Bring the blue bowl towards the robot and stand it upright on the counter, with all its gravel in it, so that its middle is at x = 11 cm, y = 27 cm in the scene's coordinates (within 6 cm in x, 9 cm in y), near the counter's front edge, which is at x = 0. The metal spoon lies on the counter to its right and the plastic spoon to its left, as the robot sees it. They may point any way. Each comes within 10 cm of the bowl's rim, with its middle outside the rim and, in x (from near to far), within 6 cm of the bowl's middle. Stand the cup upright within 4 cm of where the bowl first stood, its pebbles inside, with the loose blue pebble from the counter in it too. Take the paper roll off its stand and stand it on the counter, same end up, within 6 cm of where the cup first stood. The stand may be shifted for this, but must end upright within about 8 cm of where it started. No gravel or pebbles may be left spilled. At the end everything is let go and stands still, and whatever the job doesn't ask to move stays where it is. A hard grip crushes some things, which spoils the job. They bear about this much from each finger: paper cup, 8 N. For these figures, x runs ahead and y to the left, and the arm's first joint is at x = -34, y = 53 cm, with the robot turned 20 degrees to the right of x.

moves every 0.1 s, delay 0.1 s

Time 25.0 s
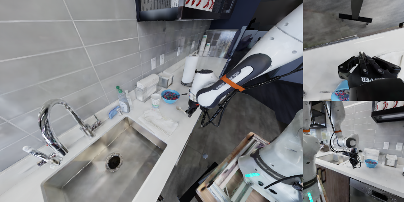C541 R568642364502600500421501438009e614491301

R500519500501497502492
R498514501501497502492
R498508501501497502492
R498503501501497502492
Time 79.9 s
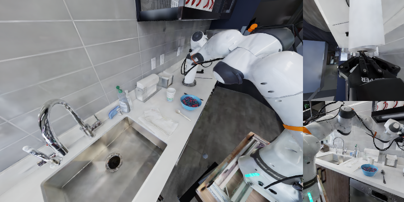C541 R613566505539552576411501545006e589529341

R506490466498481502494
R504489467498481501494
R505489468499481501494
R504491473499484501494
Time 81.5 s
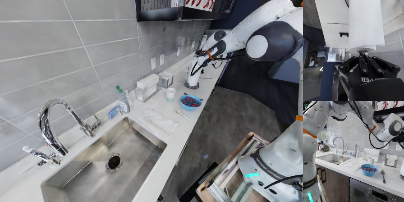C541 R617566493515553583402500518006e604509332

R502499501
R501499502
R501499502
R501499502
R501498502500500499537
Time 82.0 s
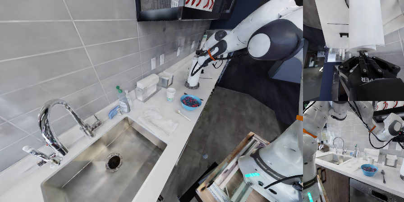C541 R617566492515553583402500518006e605509331

R501498501500500499537
R501498501500500499535
R500498501500500499525
R499496496500500499515
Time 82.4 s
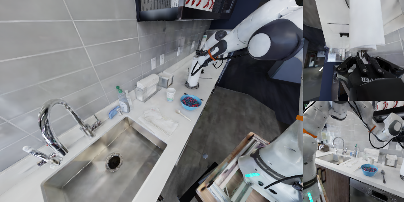C541 R617565492515553583402500518032e605508331

R498494492500500499506
R497488483
R495484474
R498480474
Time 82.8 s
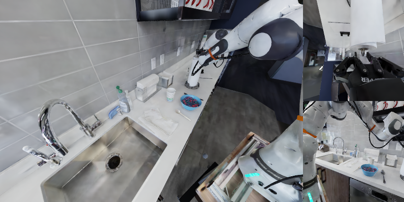C541 R618563491516552584402501518043e605507330

R503478478498499502500
R511477486497499503500
R518476493496498502500
R522483498496497502500
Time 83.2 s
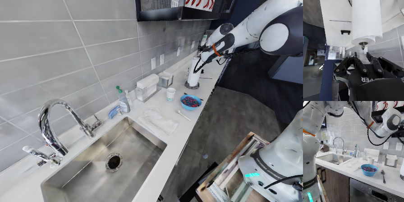C541 R619555487515552584401501517043e607503325

R524490503496496501500
R519497504496497501500
R513502505497498502500
R504505504497499502500
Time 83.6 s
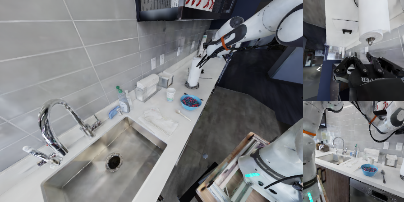C541 R627551487512554583401502514043e615500324

R498506503497499502500
R497506502498500502500
R497505502498501502500
R499505501498501502500
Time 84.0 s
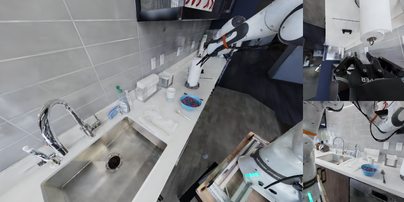C541 R628551488511554583401502512043e617500325

R499505501498501502500
R499505501
R499503502
R500502502
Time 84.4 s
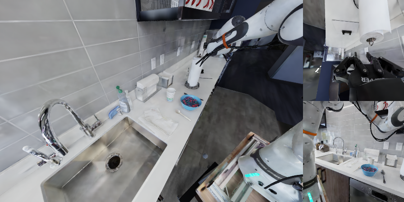C541 R627552488511556582401500513043e617500325

R500501502
R501501502
R501501502
R501501502
R501501502
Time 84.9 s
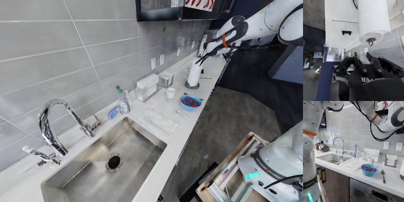C541 R627552488511556582401500513043e617500325

hold
hold
hold
hold
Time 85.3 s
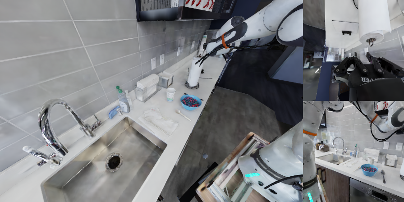C541 R627553488511556582401500513043e617501325

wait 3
R500503503
R500506506
R500512509
R500516513
R499520511
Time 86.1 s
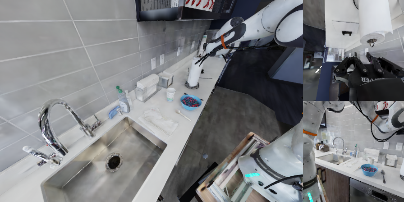C541 R628554489511557582401500513043e616502327

R498522509
R496520507
R494518505
R493516503
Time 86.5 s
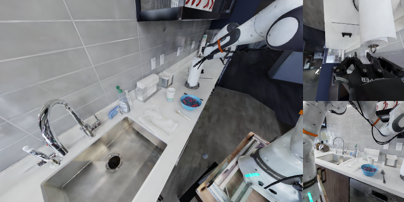C541 R628561492511557581401501513043e616504330

R493515502
R494515501
R495516500
R496515500
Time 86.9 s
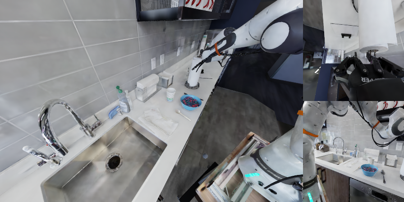C541 R626566492511557581401501513043e614506332

R497513499
R498508498
R498504497
R497502497
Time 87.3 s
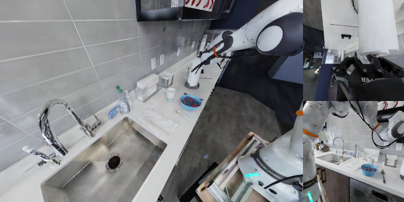C541 R626570493512557581401502513043e614508334

R497501496
R497501496
R497501496
R497501496
R498501497
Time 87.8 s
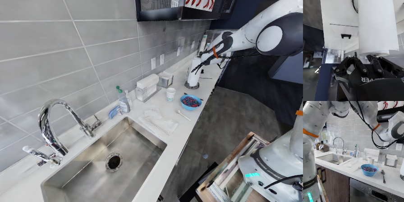C541 R626570493511556582401502513043e614508334

R498501497500500502460
R498501497500500501460
R499501497499500501460
R501500496499500500470
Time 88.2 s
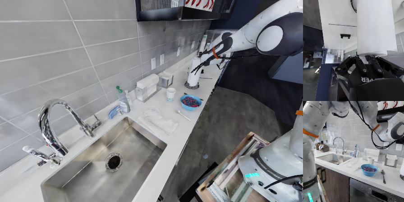C541 R625570493511555583401500513028e614508334

R502501496499500500475
R502501497499500500475
R502501498499500500475
hold
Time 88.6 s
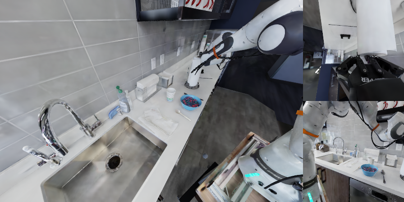C541 R625570492510556582401500513025e614507334

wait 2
R500495501
R500489501
R500477501
R500465502
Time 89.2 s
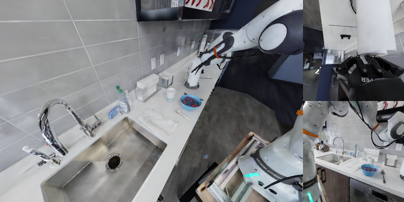C541 R626570492510556582401499513025e615507333

R500447503
R499433503
R499420503
R498412503
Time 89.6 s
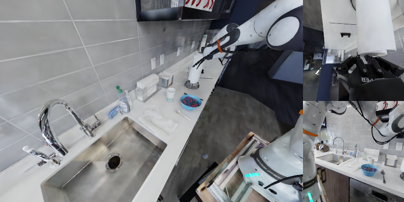C541 R626558492510557582401498513025e616504329

R498410503
R498411503501500497490
R498420504501500497490
R498429505501500497490
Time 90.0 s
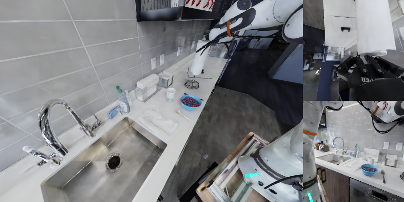C541 R626534491509557582401497513025e619500324

R498439505502500497490
R500445506502500498490
R501449505503500498490
R503449505503500499490
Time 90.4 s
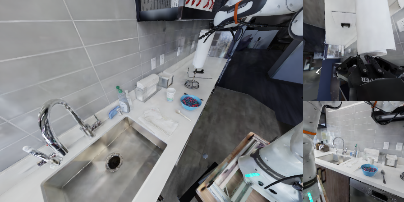C541 R627517490509557582401496513025e620498322

R502449504503499499490
R501449504
R498448505
R495448506
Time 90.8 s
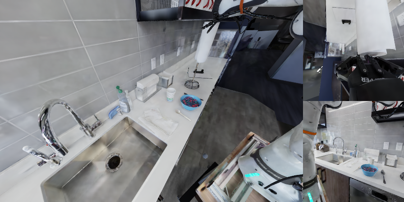C541 R629504489510556582401496514025e621498322

R493451508
R493455510
R493466513502499498490
R492475515502499497490
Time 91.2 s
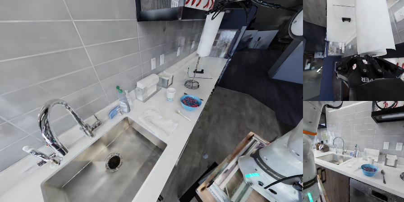C541 R630489487509556582401495514024e622499323

R492485515502499497490
R491491515502499498490
R491494514502498498490
R491495512
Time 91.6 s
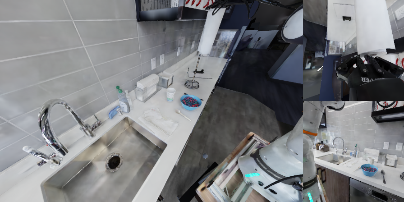C541 R630486488510556582401496515024e621501326

R491495511
R491495510
R492494508
R494494506
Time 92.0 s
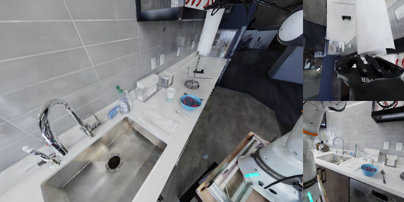C541 R629487489509556582401497513024e621502328

R497494503
R500495500
R502497499
R502499498
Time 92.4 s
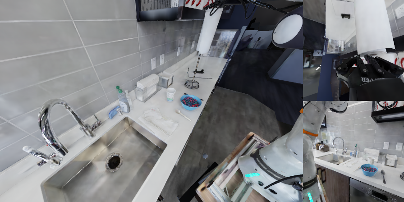C541 R627485491509554583401497512024e621503330

R501500498
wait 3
R498501494
R496500488499498500490
R491498473499495500490
R486497458499492500490
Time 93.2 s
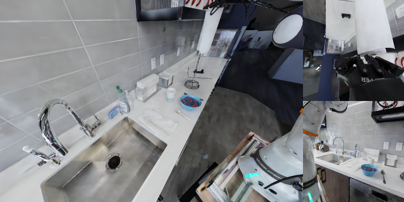C541 R628485491509554583401498512024e621502328

R480495438499488500490
R475495423499485499490
R468500413499482499490
R461505408499479499490
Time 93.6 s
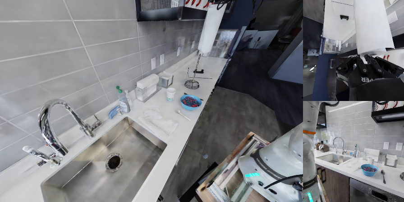C541 R624481478502555583400498503024e623495316

R453514409499479499490
R448521412500480499490
R442529420501483499490
R439535426502484499490
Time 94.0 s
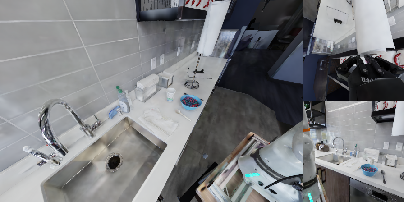C541 R612481456486557581401498485024e631489294

R437539434502486499490
R437541439503487499490
R438540443503488499490
R439539445503489500490
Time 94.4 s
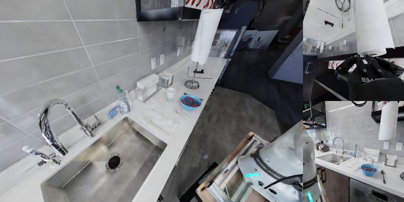C541 R593492439475558577405499470024e637488280

R439538446503490500490
R440536446503490501490
R440535447503490501490
R441534447503490501490
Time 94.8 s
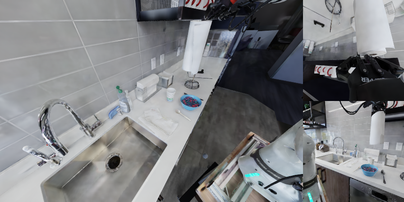C541 R574504426466559574409500459024e640489272

R441535450503490501490
R441537453503490502490
R441541461503490502490
R440544467503489502490
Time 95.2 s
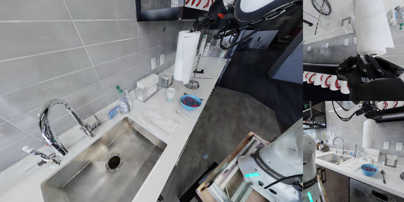C541 R556515413458559569415500448024e642489269

R440548477503491502490
R439551487503493502490
R440555499502495502490
R440557508502496503490
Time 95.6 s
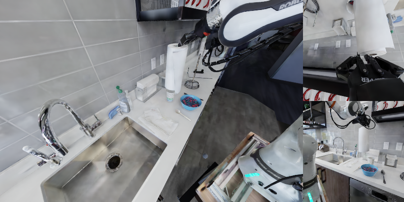C541 R540530406451558565420501440024e639489274

R442559517502497503490
R443559523501497503490
R445556526501497503490
R446551529502497503490
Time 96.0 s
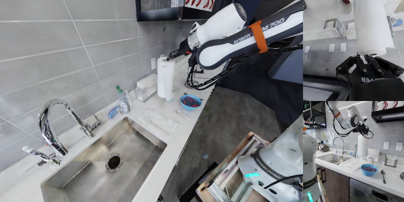C541 R525550410449558563423501437024e627488286

R450543527502498504490
R455537525502498504490
R464529519501498504490
R470522514501498504490
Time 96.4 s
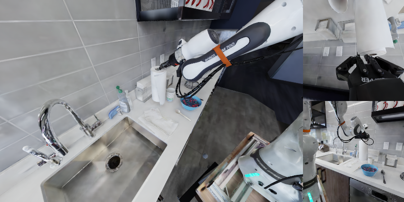C541 R513567417448559562425502434024e613491301

R478516509501499504490
R484513507502499504490
R487512503502500503490
R490512501502500503490
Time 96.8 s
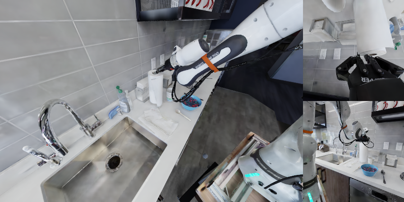C541 R509573420447558561425501434024e608494307

R491512499502500503490
R491513498502499503490
R493511498502499502490
R494509498
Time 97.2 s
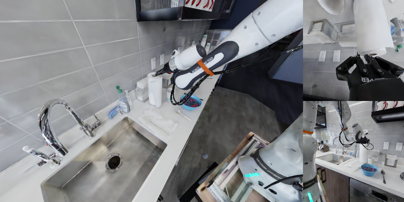C541 R508578420447558562425501434024e606496309

R494505497
R495505497
R495505497
R495505497
R495505497
R495505497
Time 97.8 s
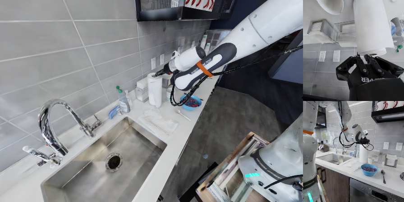C541 R508579421446557562425501434024e605496310

R495505497
R496505496
R497505497
R498506497
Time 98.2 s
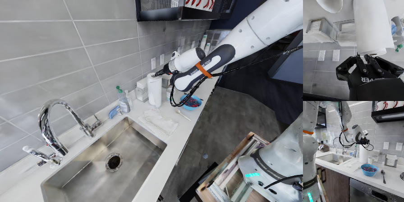C541 R507579421445556563425501434024e604497310

R498506497
R498506497
R499502497498500500490
R499498498
R502495498496500501490
R505493497494500501490
R510494497493500501490
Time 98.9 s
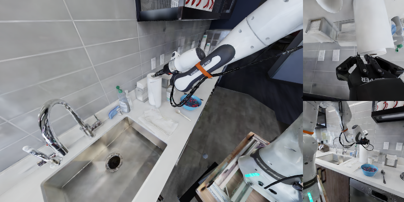C541 R507579421445556562425500434024e605497311

R514494497492500501490
R514496496494501501490
R513498496496501500490
R508500495497502499490
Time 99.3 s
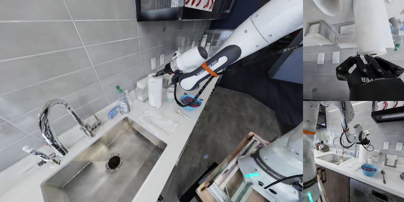C541 R510580421443558559426495433024e609497314

R504501492
R503501492
R503501492
R504501492
R504501492
R504501492
R504501492
R504501493
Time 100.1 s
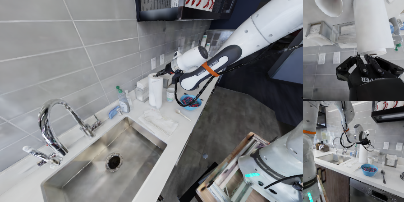C541 R510580421443558559426495433024e610496314

R504501494
R504501496
R503501499
hold
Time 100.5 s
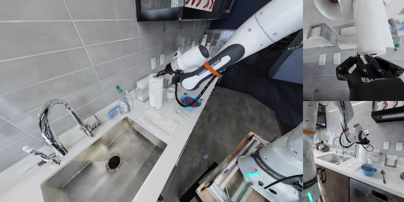C541 R511580419444559558425494434024e610496312

hold
R500501502
R500501502
R500501502
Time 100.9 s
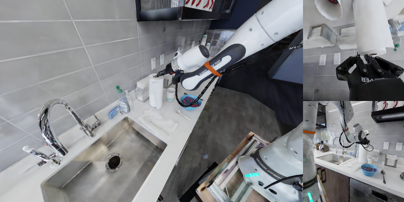C541 R511580419444560558425494434023e611495312

hold
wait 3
R500500502500499500514
R500500502500499500513
R500500502500500500513
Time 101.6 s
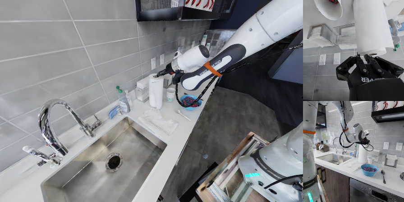C541 R511580419444560558425494434027e611495312

R499498502500500501506
R497491501
R497485502
R498476502
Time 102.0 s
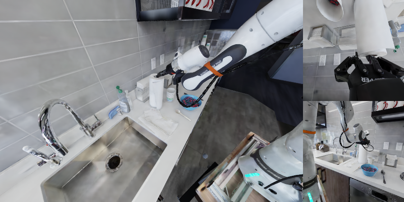C541 R512581419445561557425494434036e611495312

R499467503
R505462503502501499500
R511461502502502496500
R524467500503504489500
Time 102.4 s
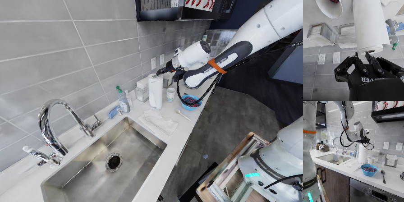C541 R511576419444561556426494433036e615494311

R535473496504505482500
R553477492502506474500
R566479486500507468500
R577477481493507468500
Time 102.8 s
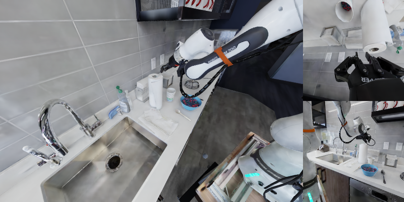C541 R521571419459571558423507437036e616491301

R583474479488506469500
R582472480482505477500
R575471482479503484500
R560474485477500494500
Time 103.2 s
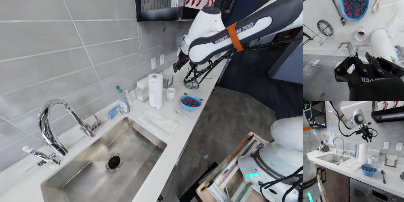C541 R547569413490588547422522441036e614489284

R549479487476498501500
R534483491478497505500
R524485494481496507500
R510487497487496507500
